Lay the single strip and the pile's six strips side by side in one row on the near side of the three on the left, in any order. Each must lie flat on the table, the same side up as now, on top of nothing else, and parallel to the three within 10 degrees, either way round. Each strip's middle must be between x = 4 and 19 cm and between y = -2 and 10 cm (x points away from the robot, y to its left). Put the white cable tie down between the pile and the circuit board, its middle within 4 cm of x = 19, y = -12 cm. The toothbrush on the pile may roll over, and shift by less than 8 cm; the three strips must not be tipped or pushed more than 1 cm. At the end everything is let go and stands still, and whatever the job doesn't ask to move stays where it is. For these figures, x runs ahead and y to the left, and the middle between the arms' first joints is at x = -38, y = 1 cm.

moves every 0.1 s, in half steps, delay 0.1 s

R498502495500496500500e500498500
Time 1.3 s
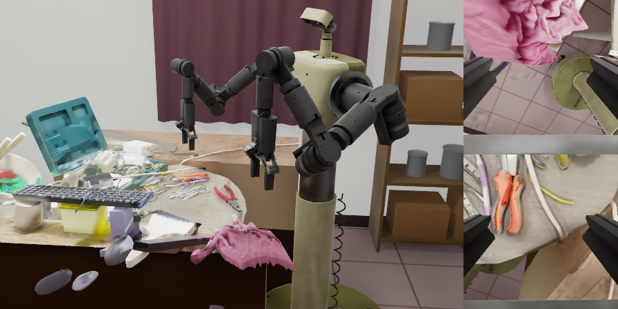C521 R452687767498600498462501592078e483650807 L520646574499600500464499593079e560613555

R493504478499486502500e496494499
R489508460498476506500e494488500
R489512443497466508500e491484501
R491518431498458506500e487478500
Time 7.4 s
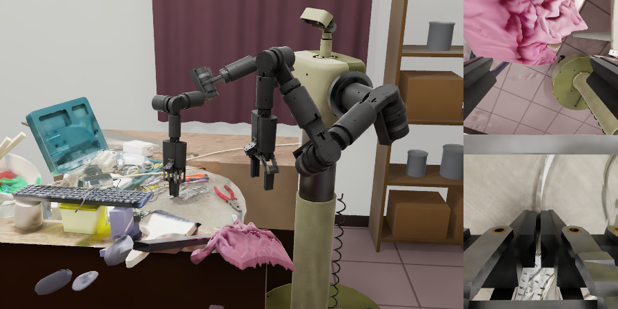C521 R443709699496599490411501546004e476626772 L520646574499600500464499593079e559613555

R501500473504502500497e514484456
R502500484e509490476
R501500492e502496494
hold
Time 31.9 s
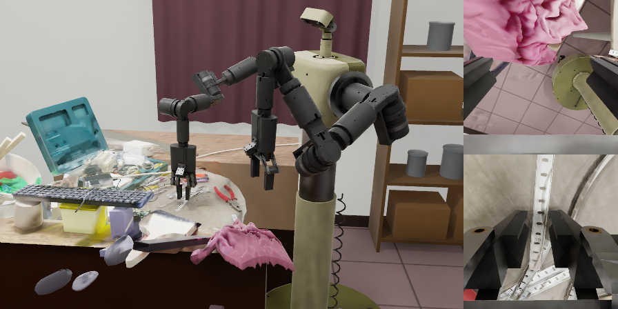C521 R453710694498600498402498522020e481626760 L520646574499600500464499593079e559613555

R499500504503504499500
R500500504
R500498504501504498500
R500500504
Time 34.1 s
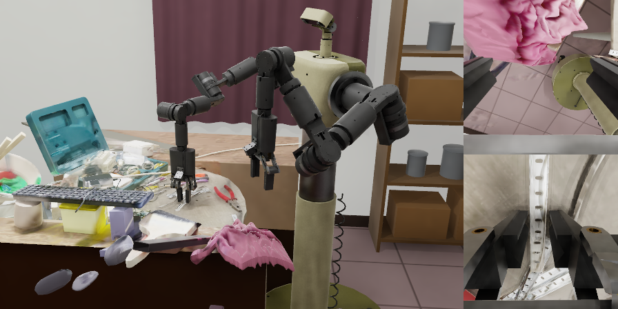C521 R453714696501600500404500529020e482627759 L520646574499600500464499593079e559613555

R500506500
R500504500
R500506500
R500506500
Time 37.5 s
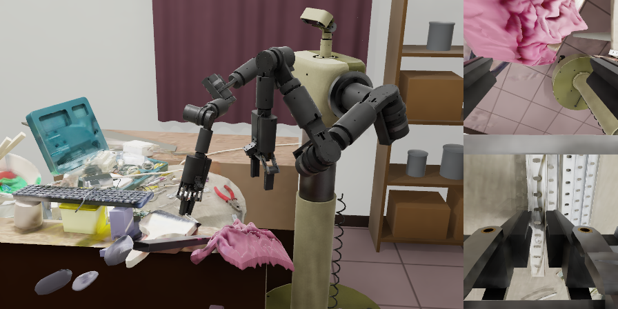C521 R457708657474594480424467444013e494625743 L520646574499600500464499593079e559613555

hold
hold
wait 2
R500508500
R500516500
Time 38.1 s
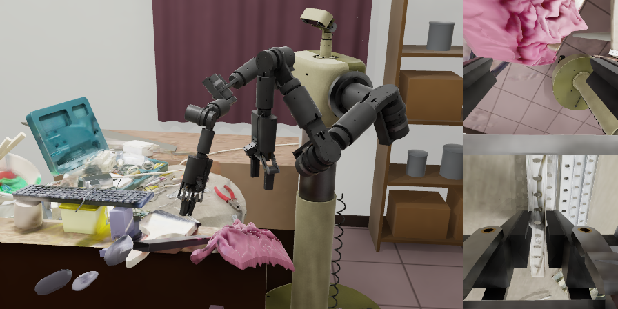C521 R458708656473594479426466443013e495626743 L520646574499600500464499593079e559613555

R500518500
R500516500
R500512500
R500510500
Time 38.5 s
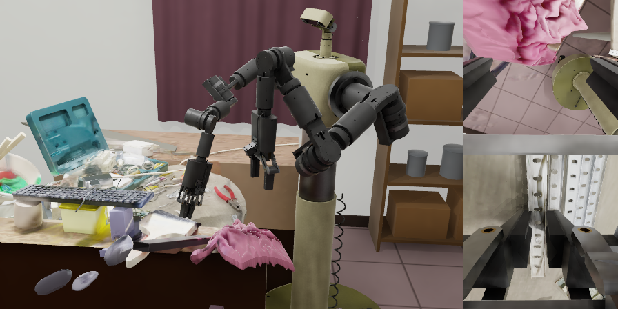C521 R458712656473594479425466443013e495627743 L520646574499600500464499593079e559613555

R500512500
R500508500500500500514
R500502500500500500512
R501500498500500500510
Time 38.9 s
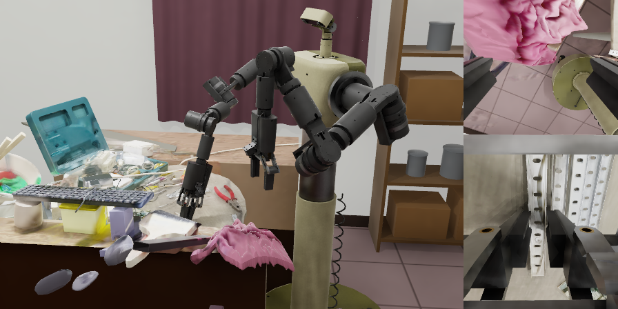C521 R458713656473594479425466443018e496627742 L520646574499600500464499593079e559613555

hold
hold
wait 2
R500492500
R500484500
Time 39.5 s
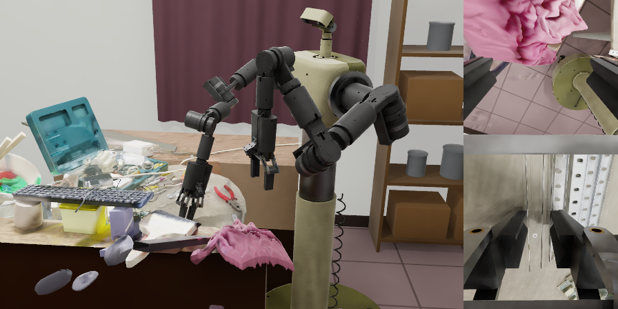C521 R458713656473594479426466442022e496627742 L520646574499600500464499593079e559613555

R500472500
R500462500
R500476500
R500494500
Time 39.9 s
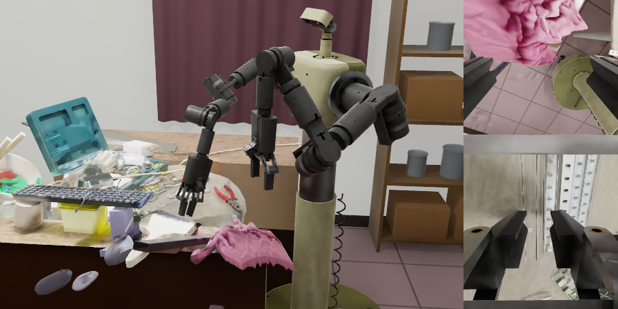C521 R458707655473594479426465442022e495625742 L520646574499600500464499593079e559613555

hold
hold
R510502502500504496500e500502500
R537506503500512489500e503506499
R572510507500520483500e507512498
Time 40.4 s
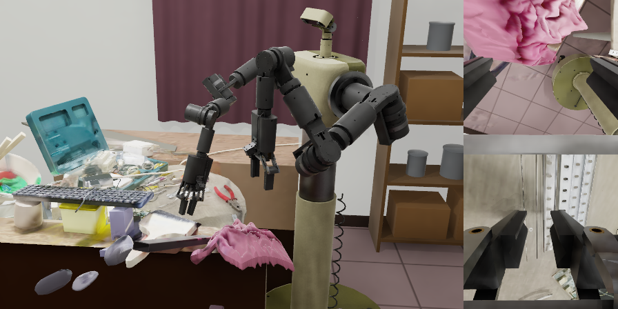C521 R459707656474594480423467445022e495625742 L520646574499600500464499593079e559613555

R600510513501526475500e509518499
R614508521504530472500e511518498
R620506527506532472500e511518498
R615500529507530475500e511520498
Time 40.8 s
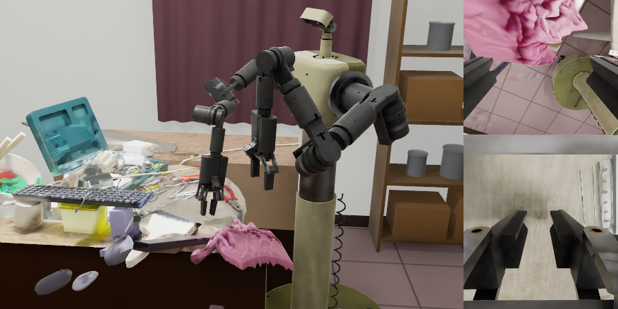C521 R481709659488598485408484463022e497629742 L520646574499600500464499593079e559613555

R597498531510526478500e511518498
R576496526508520484500e510512497
R546496515503512491500e504508500
R517500506e502504501
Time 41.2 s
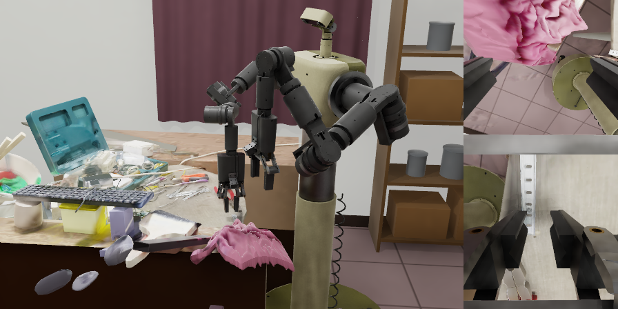C521 R500708665501600491402499480022e499632741 L520646574499600500464499593079e559613555

hold
hold
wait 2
R499512502502502501500
R500522504500504500500
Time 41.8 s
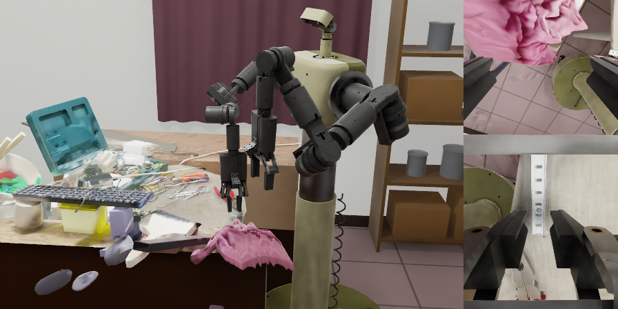C521 R502708665502600492402500481022e499632742 L520646574499600500464499593079e559613555

R500520504500504500500
R499518502
R500520500
R502514501
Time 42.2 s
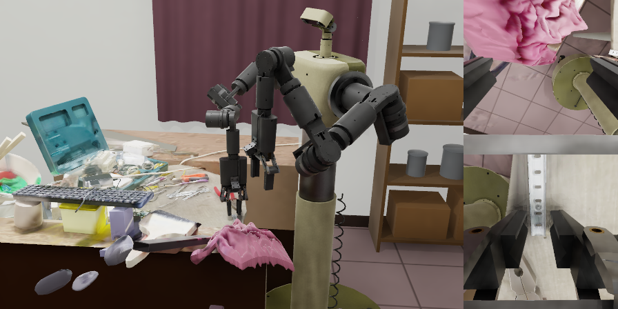C521 R501713666501600492401500484022e500634742 L520646574499600500464499593079e559613555

R500508500
R500510500
R500508500500500500488
R500502500500500500488
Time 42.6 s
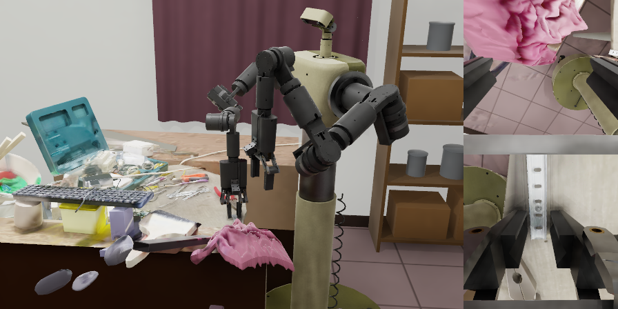C521 R501715666501600492401500484022e500635743 L520646574499600500464499593079e559613555

R500500500500500500490
R500498500500500500495
R500496500500500500495
R500498500500500500495
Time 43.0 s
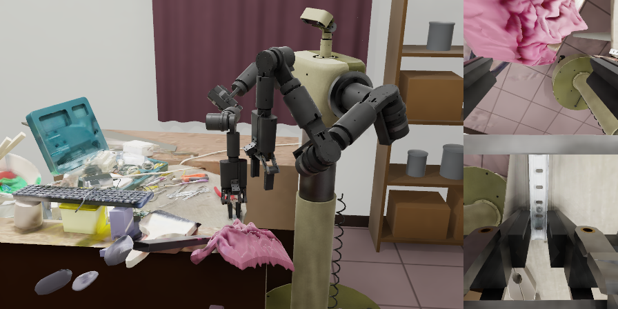C521 R501715666501600492401500484015e500635742 L520646574499600500464499593079e559613555

R500490500500500500505
R500482500
R500468500
R500456500
R501472498
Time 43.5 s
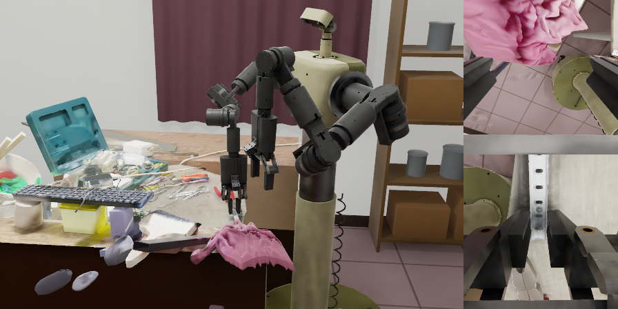C521 R501710666501600492401500484015e499633742 L520646574499600500464499593079e559613555

R501492498e494488500
Re493492502
hold
hold
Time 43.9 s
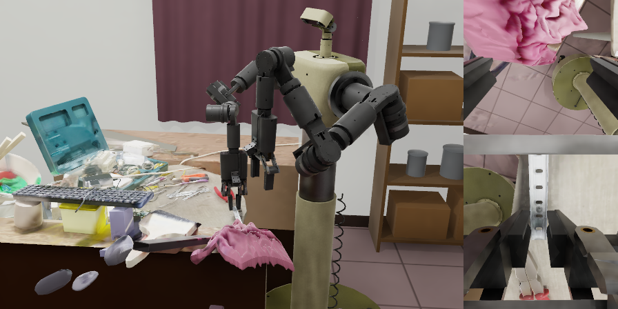C521 R502707666501600492401500484015e498631742 L520646574499600500464499593079e559613555

hold
R496502500500498500500e497498501
R483504500500494500500e495496502
R468506499499488502500e492492504
R455508496497484503500e487490506
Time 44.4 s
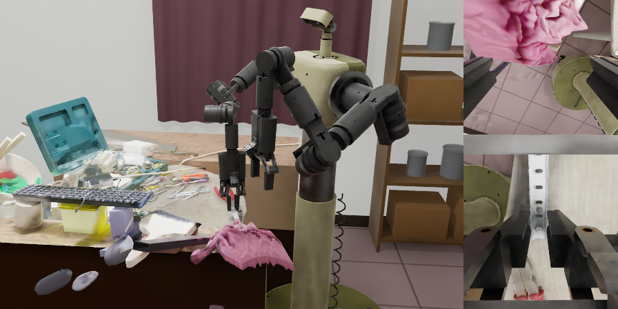C521 R499708666501600492402500480015e497630742 L520646574499600500464499593079e559613555

R443508498497480503500e485486507
R432508500499478504500e485482507
R421506501496478505500e482480508
R418506504495478507500e481482512
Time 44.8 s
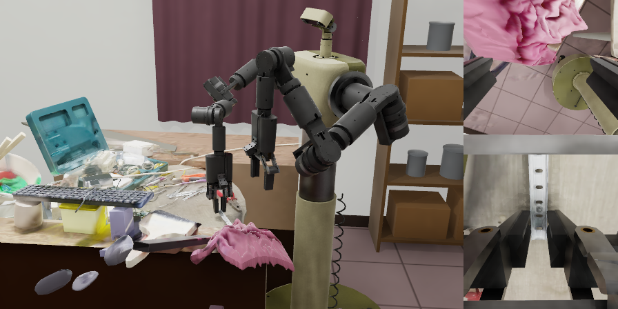C521 R486710666500600491407497464015e495627743 L520646574499600500464499593079e559613555

R412504508497478508500e481480510
R416502508495478507500e484478509
R420500509495480507500e483480513
R426498511497482508500e486482508
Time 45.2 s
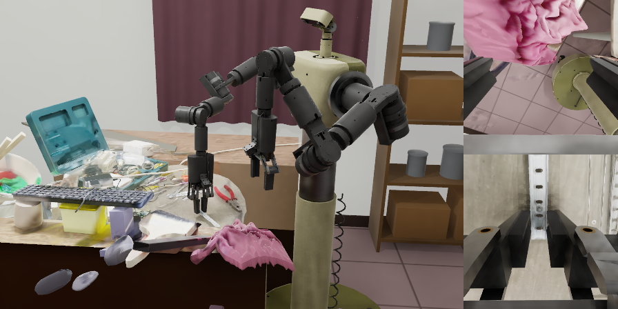C521 R468711667497599487415491448015e491623746 L520646574499600500464499593079e559613555

R439496510497486508500e489486507
R454496509498490506500e491490507
R473498505499494504500e495494502
R489500500e497496501
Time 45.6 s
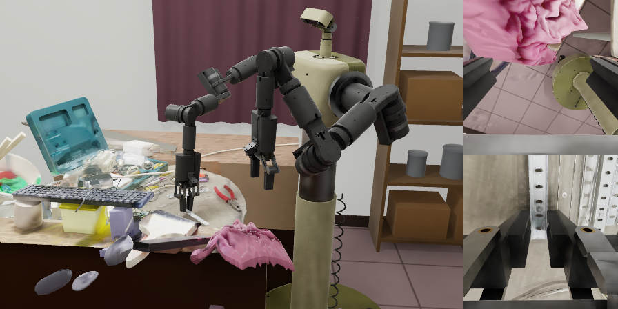C521 R457711670494599485421486440015e489621747 L520646574499600500464499593079e559613555

hold
hold
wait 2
R499506497
R497514497
